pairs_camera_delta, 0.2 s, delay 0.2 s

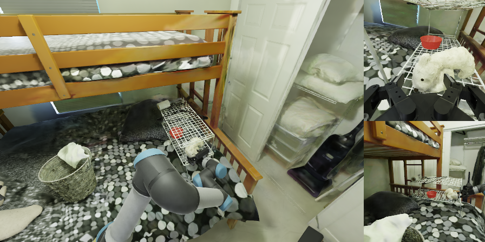R 80 238 1099, -49 -16 86, 82 -43 39, 82. Camera 1075, 0 -80 -60

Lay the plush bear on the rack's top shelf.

position x=-4 y=-1 z=+5 rotation rx=-0.3 ry=+0.0 rz=+0.0 grip=-60
